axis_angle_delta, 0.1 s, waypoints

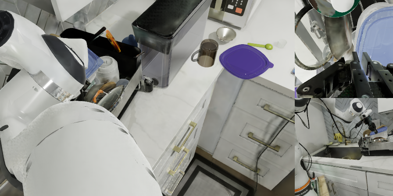R 692 22 207, 39 -31 -87, 83 52 19, 13. Camera 159 1 765, 58 -19 -79, -31 -95 0

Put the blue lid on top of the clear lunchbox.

position: 0.5 0.3 -1.8; rotation: 0.79 -0.54 0.28 1.8; gripper: 0.0
